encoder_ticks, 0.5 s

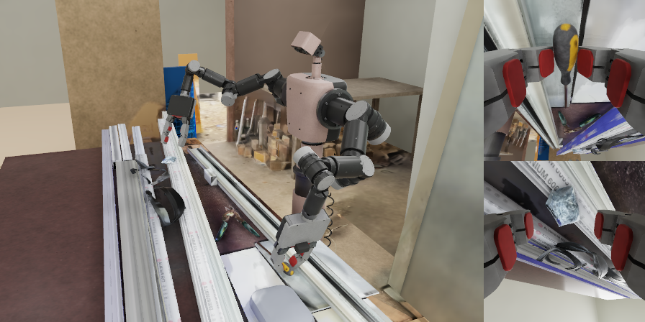R joints -31 52 -101 59 55 -98 -48, 531 -567 144, 35 31 -88, -66 75 0, 94. L joints -132 -48 98 -57 -62 105 -82, 383 550 34, 4 -42 -90, 100 2 3, 27. Camera 946 1678 866, -32 -88 -34, -94 34 0
1690,2639,894,2718,2676,928,1500,94,541,1501,3159,1401,1343,3248,1112,27

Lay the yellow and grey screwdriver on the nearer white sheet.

1688,2639,895,2717,2677,928,1499,94,535,1498,3166,1413,1346,3244,1111,44
